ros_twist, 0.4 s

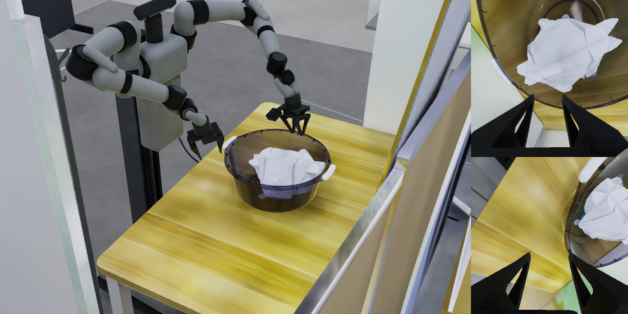R 299 -122 221, 14 16 -98, 64 74 21, 66. L 476 157 224, 28 -9 -96, -89 35 -29, 48. Camera 1215 -1346 1250, -46 69 -56, 83 55 0

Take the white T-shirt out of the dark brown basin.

right_twist: {linear: {x: 0.000, y: 0.000, z: 0.000}, angular: {x: 0.00, y: 0.00, z: 0.00}}
right_gripper: {position: 0.067}
left_twist: {linear: {x: 0.013, y: 0.011, z: -0.077}, angular: {x: -0.01, y: -0.02, z: 0.04}}
left_gripper: {position: 0.049}
